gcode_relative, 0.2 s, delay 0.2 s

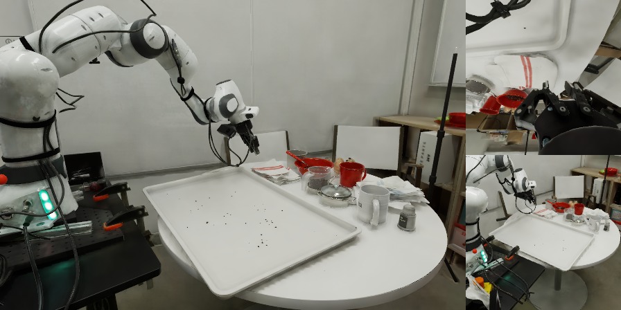R 799 182 94, 40 -6 -92, 16 99 0, 47. Camera 51 -807 451, 51 81 -29, 84 -54 -3

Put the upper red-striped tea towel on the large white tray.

G91 G1 X10.9 Y0.0 Z-21.0 A0.0 B0.0 C2.0 S47.2
